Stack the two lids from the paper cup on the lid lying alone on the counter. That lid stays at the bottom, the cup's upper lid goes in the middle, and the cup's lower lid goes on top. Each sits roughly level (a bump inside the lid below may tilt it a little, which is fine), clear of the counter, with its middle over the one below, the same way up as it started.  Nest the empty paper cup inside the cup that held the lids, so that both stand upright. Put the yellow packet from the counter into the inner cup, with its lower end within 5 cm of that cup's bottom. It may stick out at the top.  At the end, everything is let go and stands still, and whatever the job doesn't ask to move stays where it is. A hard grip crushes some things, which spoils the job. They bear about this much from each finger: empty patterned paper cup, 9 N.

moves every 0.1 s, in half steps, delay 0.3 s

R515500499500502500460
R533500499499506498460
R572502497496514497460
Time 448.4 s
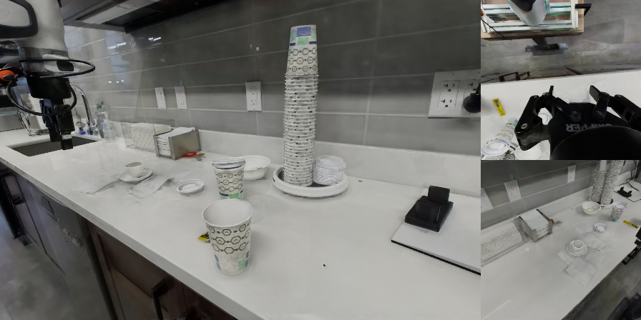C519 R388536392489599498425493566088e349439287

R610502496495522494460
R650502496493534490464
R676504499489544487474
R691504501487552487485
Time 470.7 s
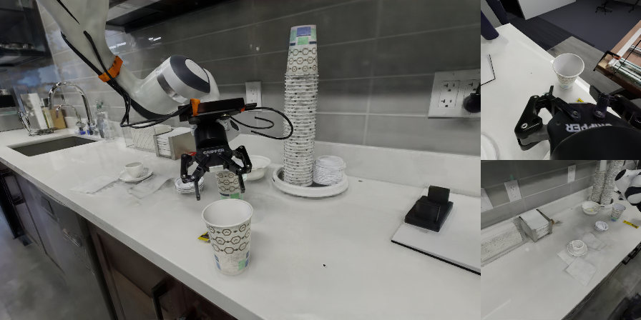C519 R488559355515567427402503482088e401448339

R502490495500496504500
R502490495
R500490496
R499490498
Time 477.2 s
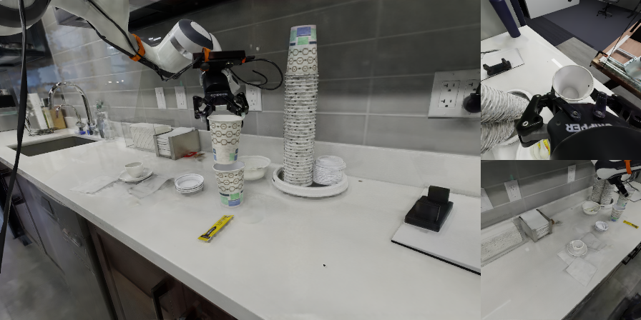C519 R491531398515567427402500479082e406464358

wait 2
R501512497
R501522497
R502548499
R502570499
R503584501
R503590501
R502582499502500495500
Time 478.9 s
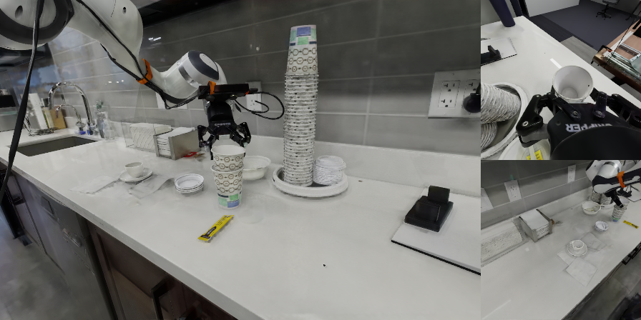C519 R491552397514566426402496479082e409469361

R502512499505502493506
R502510499505502493500
R499508498504500494500
R496494509
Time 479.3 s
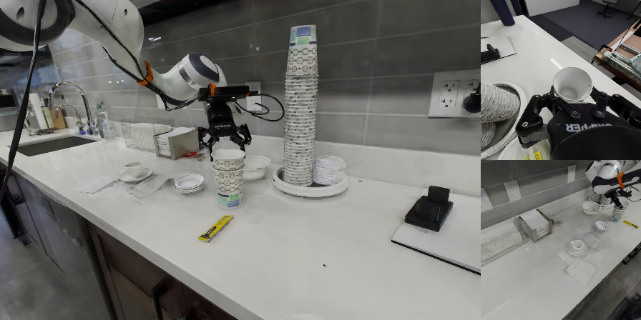C519 R491553397514566426402497479086e409470361

R491478522
R480456519508504498500
R468438516514508497500
R462442468533520495500
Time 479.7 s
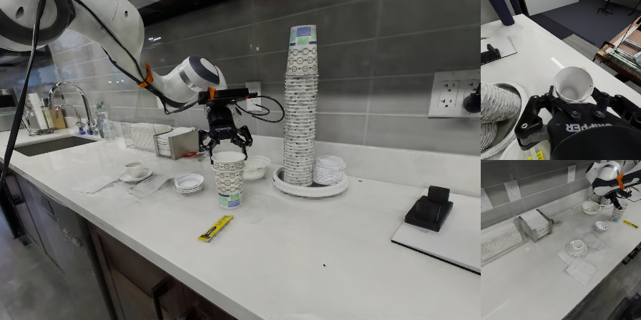C519 R491555398515567427402499479088e409469361

R464456455531518496500
R461470405547526495500
R459488377559532493500
R451498357571540489500
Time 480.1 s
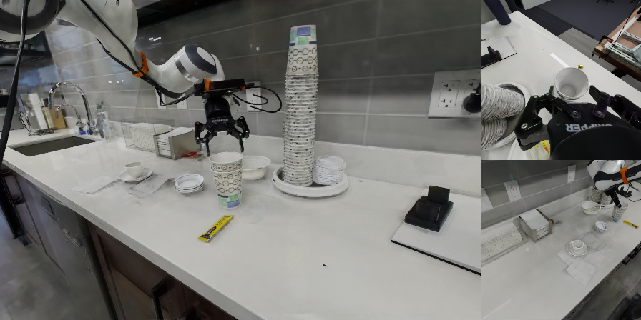C519 R489549399513573433401503485088e407464357

R445510351575542489464
R434524350577544488464
R428564370575544489468
R431590394576542487478
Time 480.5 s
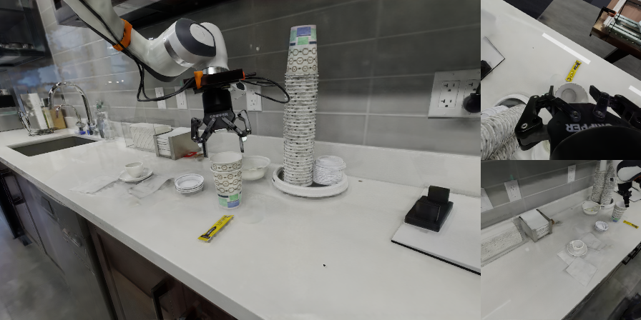C519 R489548386507590458401510505086e400448339

R446612428572536487489
R461618453565530487500
R476582474542516490500
R488560486527508491500
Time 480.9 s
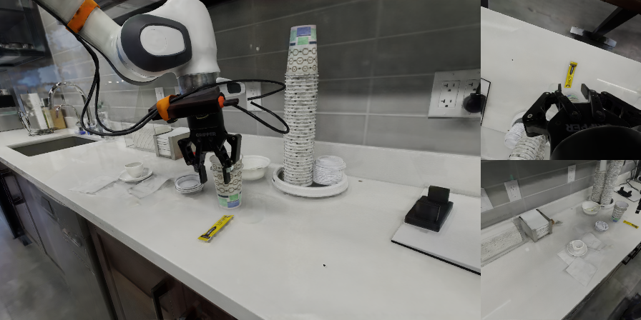C519 R483558368506600497407507536052e386437321

R501544497518502491500
R508528507513496494500
R508518512504492496500
R509508518501488497500
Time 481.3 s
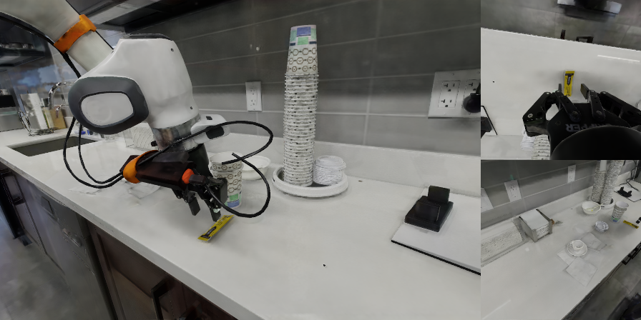C519 R478572361512597520414500551052e385437319

R510502520500488496500
R510502520500488496500
R509502518500488496500
R508502516499488498500
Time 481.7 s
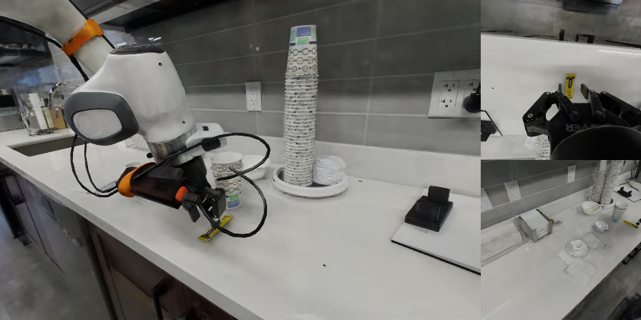C519 R478574360513596523416499554052e386437319

R508502512500492500500
R509502509
R505500506
R502500504
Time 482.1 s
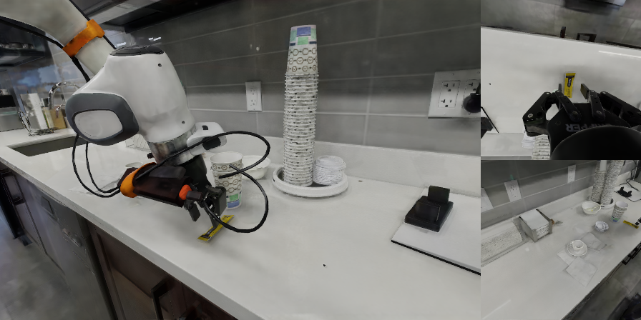C519 R478575361514596524413500550052e386437320

hold
hold
R496498500
R496498500
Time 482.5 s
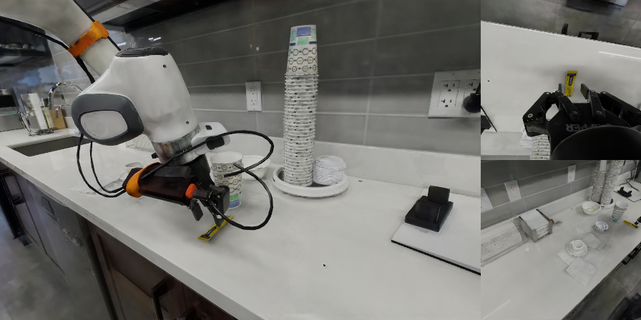C519 R480575362514596524413501549052e388438320

R496498500
hold
hold
hold
hold
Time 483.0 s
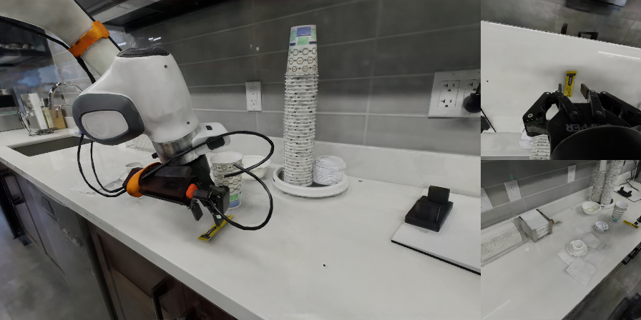C519 R479575363513596524413500549052e388438321

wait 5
R497504499499502498500
R497510499499504498500
R497514499499506498500
R496520497
R496526497
R498530496
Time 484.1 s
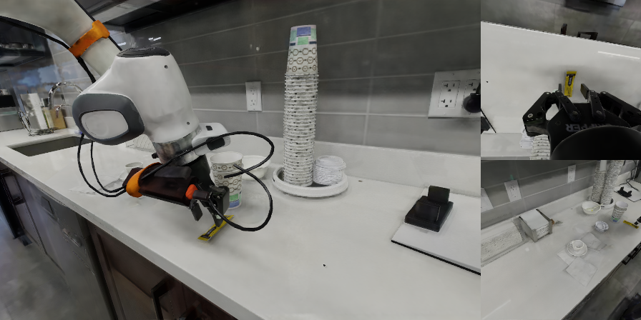C519 R479575363513596524413499549052e388438321

R503532496
R504534496
R506534495
R507534496497500495500
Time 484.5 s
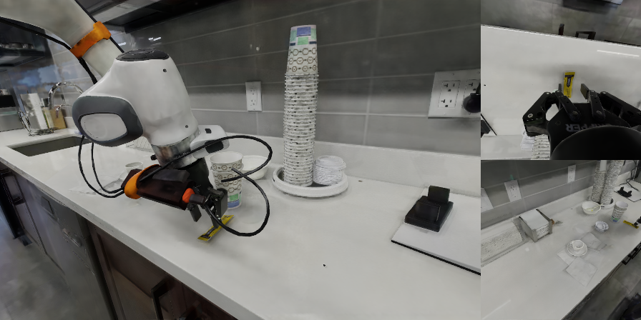C519 R478576363512596525414498551052e388438321

R507534496497500495500
R508530498496500496500
R510528497496498496500
R510528497496498496500
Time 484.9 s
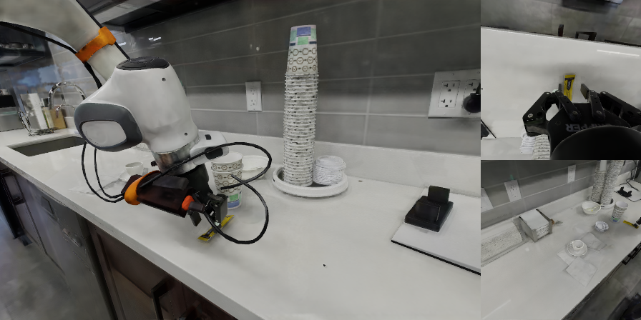C519 R478579362512596525414497551052e390439322

R513528498496498493500
R513530498496500493500
R513532498497500495500
R513532496496500496500
